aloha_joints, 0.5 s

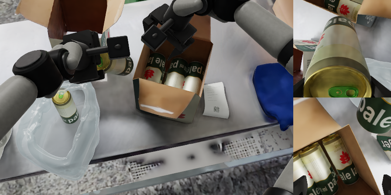R joints -82 45 -65 -81 18 -16 -79, 490 -102 343, -5 38 -92, 78 59 20, 74. L joints -111 51 -91 -104 47 21 -41, 451 52 391, 34 -39 -85, -92 4 -39, 56. Camera -8 40 1100, 43 -10 -90, -22 -98 0
[-1.935, 0.884, -1.582, -1.816, 0.819, 0.370, -0.720, 0.62, -1.427, 0.790, -1.139, -1.406, 0.314, -0.283, -1.384, 0.82]

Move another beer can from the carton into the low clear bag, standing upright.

[-1.950, 0.633, -1.561, -1.465, 0.704, 0.553, -1.143, 0.50, -1.464, 0.782, -1.162, -1.390, 0.012, -0.467, -1.385, 0.79]
